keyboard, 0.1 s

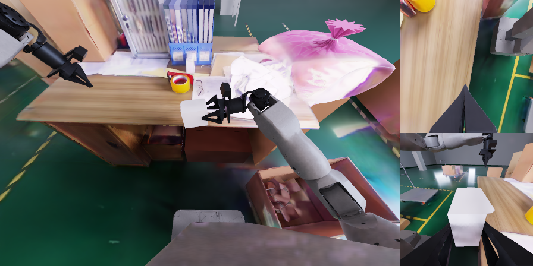R 15 376 335, -97 20 -11, -11 -2 99, 48. L -440 319 431, 34 94 3, 11 0 -99, 0. Base. Camera 1325, 0 84 54, 100 0 0

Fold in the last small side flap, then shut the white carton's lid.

R> d13 f4 s2 l1 x4
